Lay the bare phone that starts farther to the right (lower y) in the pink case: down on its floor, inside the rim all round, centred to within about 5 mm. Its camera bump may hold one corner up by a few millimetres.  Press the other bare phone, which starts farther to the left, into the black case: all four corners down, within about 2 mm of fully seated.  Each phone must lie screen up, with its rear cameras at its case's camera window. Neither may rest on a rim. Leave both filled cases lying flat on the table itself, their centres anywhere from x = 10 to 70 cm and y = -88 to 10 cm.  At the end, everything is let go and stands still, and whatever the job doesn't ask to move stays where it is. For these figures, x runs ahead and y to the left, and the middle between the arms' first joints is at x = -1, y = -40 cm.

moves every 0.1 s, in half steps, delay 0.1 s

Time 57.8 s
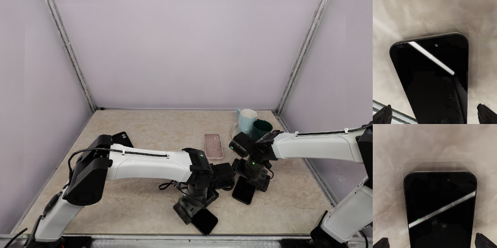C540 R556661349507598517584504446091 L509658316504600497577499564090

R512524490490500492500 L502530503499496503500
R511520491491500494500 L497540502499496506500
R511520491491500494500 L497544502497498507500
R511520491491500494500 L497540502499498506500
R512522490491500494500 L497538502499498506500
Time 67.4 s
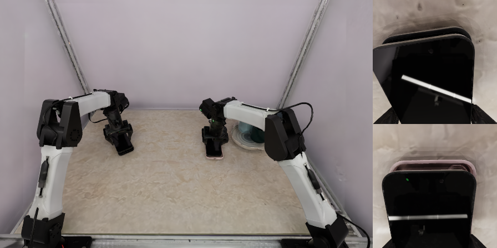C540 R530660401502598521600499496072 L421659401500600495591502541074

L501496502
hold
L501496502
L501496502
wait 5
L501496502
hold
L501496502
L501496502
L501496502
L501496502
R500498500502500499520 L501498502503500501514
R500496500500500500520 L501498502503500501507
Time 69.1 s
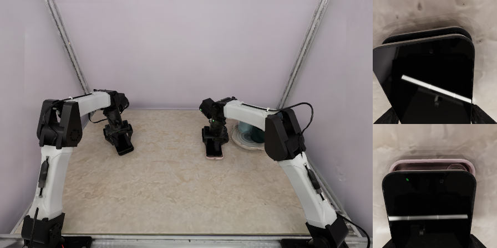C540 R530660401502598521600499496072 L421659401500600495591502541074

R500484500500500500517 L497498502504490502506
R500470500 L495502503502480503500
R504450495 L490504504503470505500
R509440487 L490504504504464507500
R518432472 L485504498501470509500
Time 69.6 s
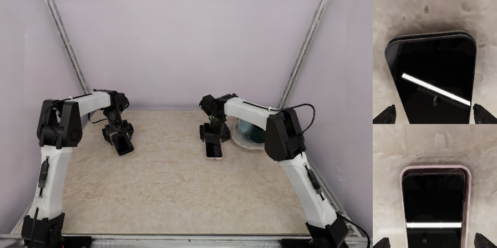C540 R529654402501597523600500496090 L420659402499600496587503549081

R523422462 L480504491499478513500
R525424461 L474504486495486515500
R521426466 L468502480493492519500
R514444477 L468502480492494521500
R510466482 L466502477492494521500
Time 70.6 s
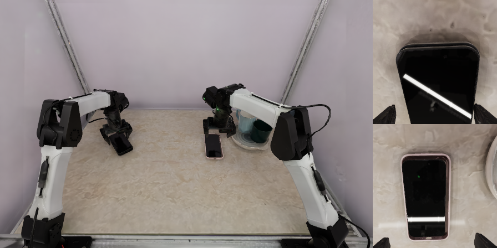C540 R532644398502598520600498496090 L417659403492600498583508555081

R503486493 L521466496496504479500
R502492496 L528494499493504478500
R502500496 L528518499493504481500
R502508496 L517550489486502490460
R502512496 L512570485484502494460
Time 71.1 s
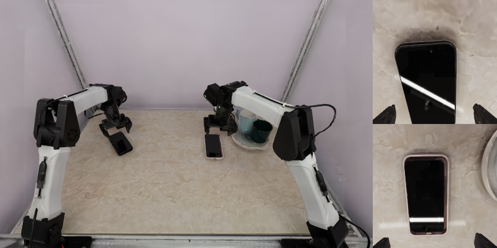C540 R533641397502598522600499496090 L419653405498600501584500555074

R501510497 L507584477479502497467
R500508500 L503586472476502499491
L502570473478502500494
L501566468478500500500
L500566467478500500500
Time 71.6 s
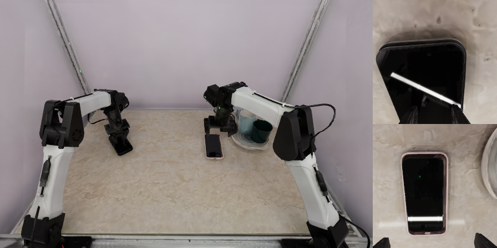C540 R533642397502598521600499496090 L420660404499600495584503555034

L499572465477500501500
L500576462475500502500
L500572462477500501500
L499576461475500502500
L499582458472500501500
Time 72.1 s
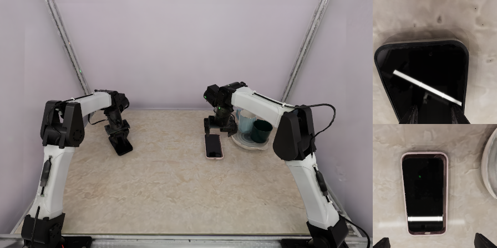C540 R533642397502598521600499496090 L420661404499600495584504555034

L497586454471500502500
L498590452471500502500
L497594450468500502500
L497594450468500502500
L497594450468500502500
L497594450468500502500
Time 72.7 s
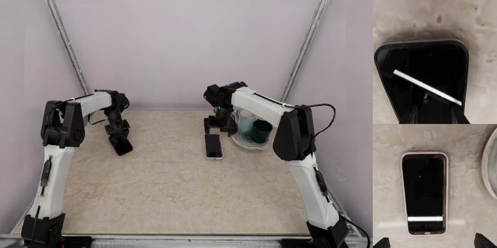C540 R533642397502598521600499496090 L420661404499600494584504555034

L497594450471500502500
L497594450471500502500
L497594450471500502500
L496594448468500502500
L497594447468500502500
L497568462477500501500
L498542475486500500500
L498516489493500500500
L501492502500500500500
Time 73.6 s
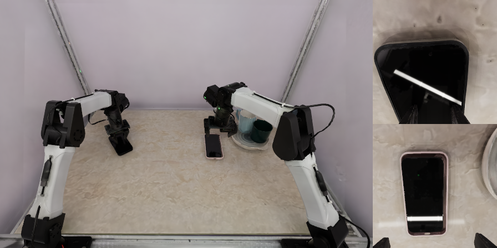C540 R533642397502598520600498496090 L420661404499600494584504555034

L499470498
L500448496
L495422477498500501540
L493404459496500500540
L492408450494500502540
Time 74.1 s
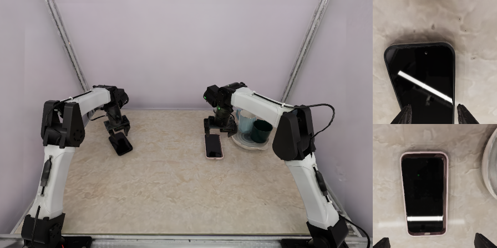C540 R533642397502598520600498496090 L420655405499600496584503555060

L492410453496500500518
L494440464496500500513
L495468470
L496488479494500502500
L498492485
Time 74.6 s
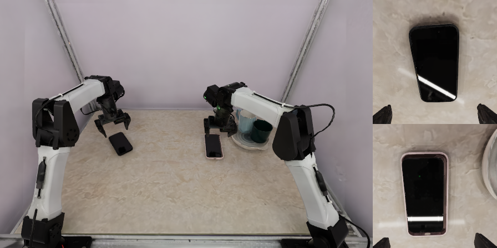C540 R533642397502598521600499496090 L419643400499600496584503555090

L499492487
L500492488
L498492489
L499492491
L500492496
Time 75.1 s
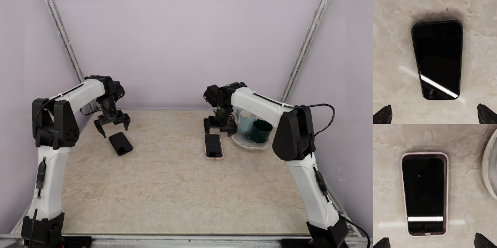C540 R533642397502598521600499496090 L419643399499600494584504555090

L501494497
hold
hold
hold
hold
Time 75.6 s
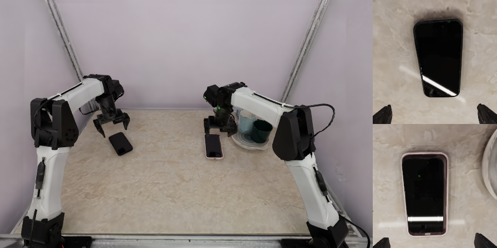C540 R533642397502598521600499496090 L419642399499600494584504555090

hold
hold
hold
hold
hold
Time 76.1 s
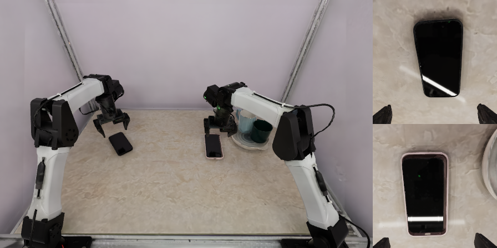C540 R533642397502598521600499496090 L419642399499600494584504555090

hold
hold
hold
hold
hold
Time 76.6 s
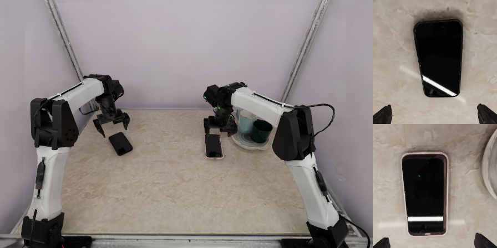C540 R533642397502598521600499496090 L419642399499600494584504555090

done
